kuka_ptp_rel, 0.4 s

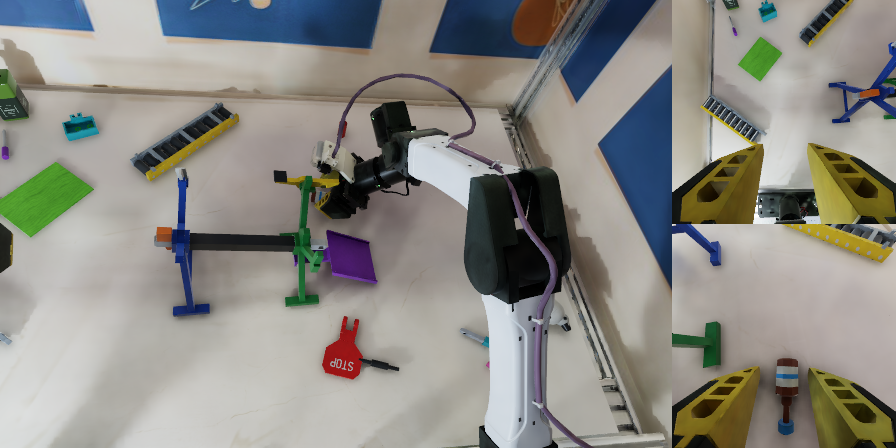R joints 12 135 102 -35 -41 -60, 487 -96 24, 13 70 -70, 98 -18 1, 47. L joints 4 64 75 -72 2 4, 254 316 241, 47 0 -88, 0 -100 0, 41. Camera -1 -2 699, 53 -14 -84, -8 -99 12

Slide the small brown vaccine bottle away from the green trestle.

R: PTP_REL {A1 -0.05, A2 0.00, A3 -0.06, A4 0.00, A5 0.02, A6 -0.03}
R: GRIP(45.9)
L: GRIP(41.7)
